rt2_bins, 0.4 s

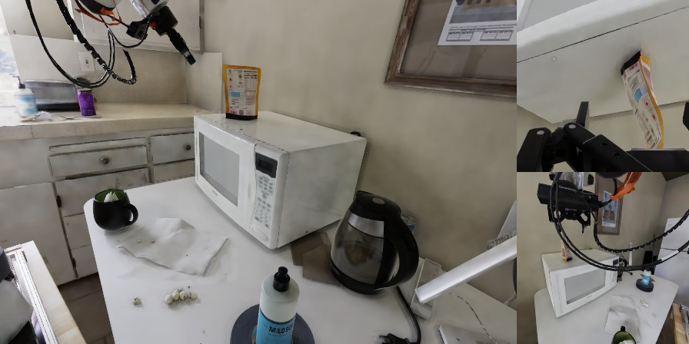R 603 237 497, 51 -34 -79, 58 82 2, 89. Camera 65 -519 502, 71 59 -38, 66 -75 8

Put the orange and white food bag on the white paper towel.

0 169 123 147 130 129 133 0
